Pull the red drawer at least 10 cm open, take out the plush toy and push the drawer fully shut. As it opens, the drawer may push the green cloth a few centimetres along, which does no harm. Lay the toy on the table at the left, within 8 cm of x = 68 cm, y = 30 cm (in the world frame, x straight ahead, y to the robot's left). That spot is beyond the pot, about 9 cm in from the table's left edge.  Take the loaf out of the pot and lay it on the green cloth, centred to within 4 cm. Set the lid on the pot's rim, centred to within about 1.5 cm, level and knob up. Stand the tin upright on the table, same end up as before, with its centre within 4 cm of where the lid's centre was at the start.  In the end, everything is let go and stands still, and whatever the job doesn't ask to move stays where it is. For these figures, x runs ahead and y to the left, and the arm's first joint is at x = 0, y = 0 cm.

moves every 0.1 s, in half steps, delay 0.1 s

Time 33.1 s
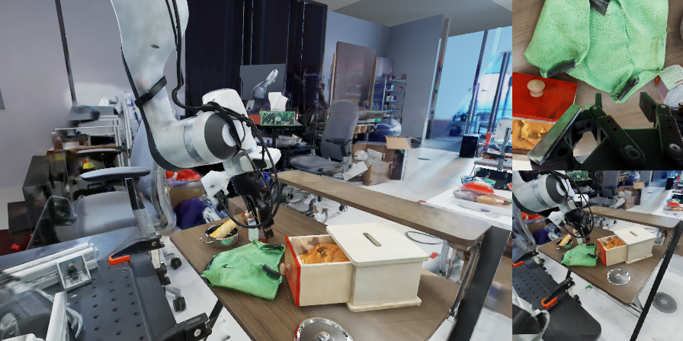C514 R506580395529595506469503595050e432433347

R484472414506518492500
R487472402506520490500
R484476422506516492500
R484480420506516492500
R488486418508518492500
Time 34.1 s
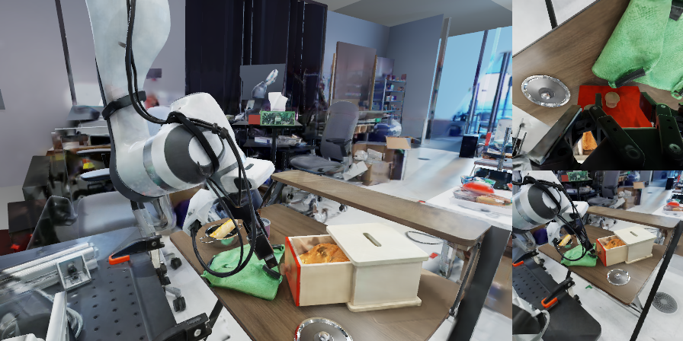C514 R508581368541591505486501599050e428434351

R574540502504506498500
R594520510504506498500
R604508509504504498500
R606502505
R600500505
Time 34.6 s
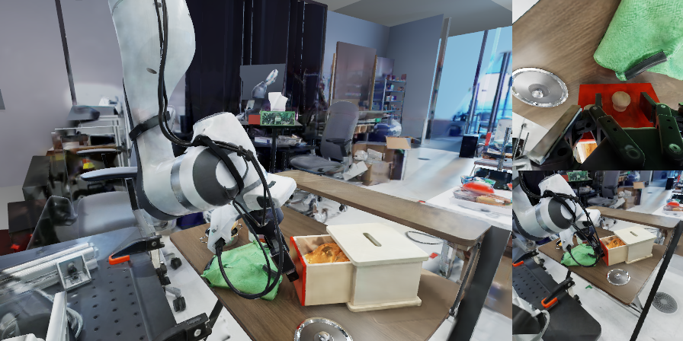C514 R521587369542590505490499599050e437442351

R574500502
R564500502
R554502503
R550502503
R540500501
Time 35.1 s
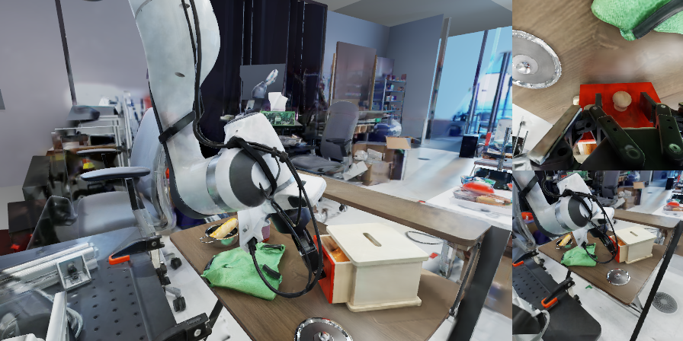C514 R534587370543590506490498600050e444445346

R536500499
R532500497
R528500497
R526500497
R526498497
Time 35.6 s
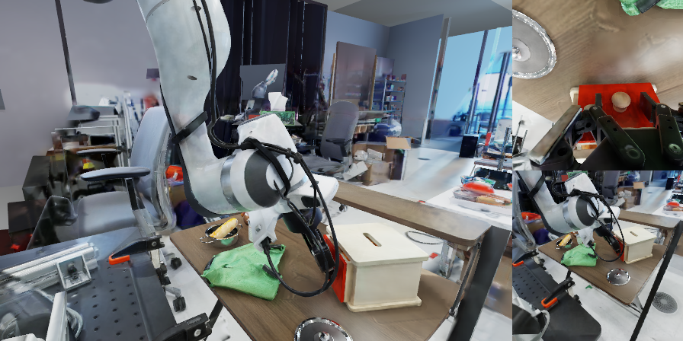C514 R539587371543590506490498599050e447447344

R526498495
R526498495
R520498495
R514498494
R508498494
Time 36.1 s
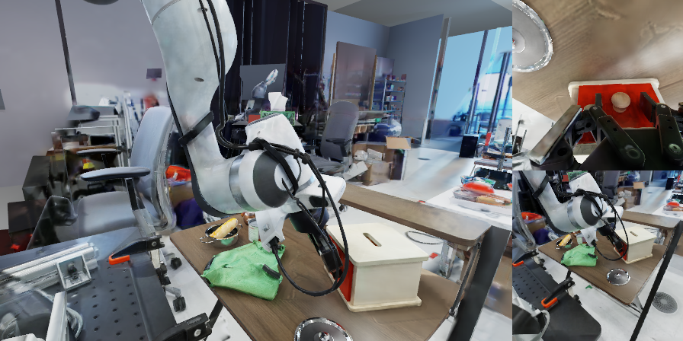C514 R542587371543590506490498599050e449448342

R506498494
R506498494
R506498494
R506496494
R504496494
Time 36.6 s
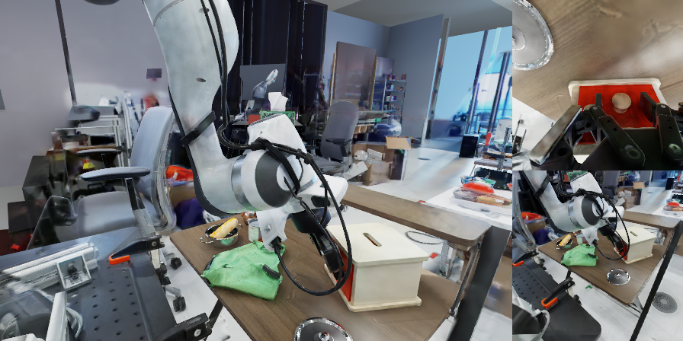C514 R543587371543590505490499599050e449448342

R502494496
R502494498
R500494500
R498494500
R498494500
R498494500
R498494500
R498496500
R498496500
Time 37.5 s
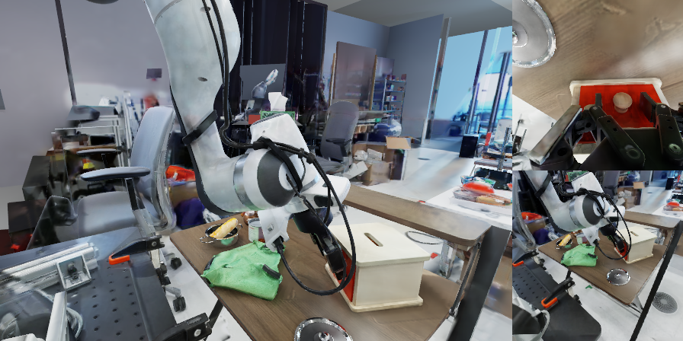C514 R543587371542591505489500599050e449448341

hold
R496500500
R496500498
R496502498
R496502498
R496502498
R496502498
R496502498
R484494498
R474486497
R448474505500498502494
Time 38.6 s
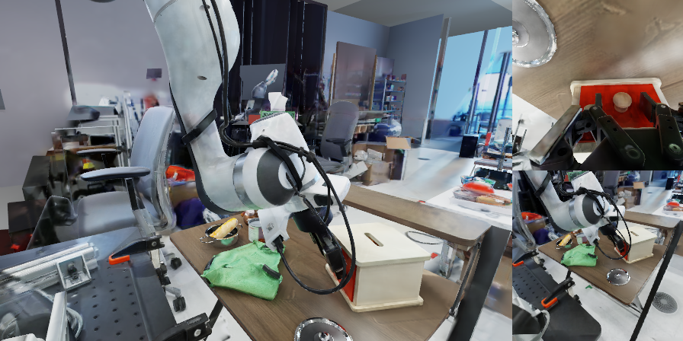C514 R543587370542591505489500599050e449447341

R428464512500494500494
R426462516500494500500
R421466528500490500500
R421474540500486500500
R419478550502482500500
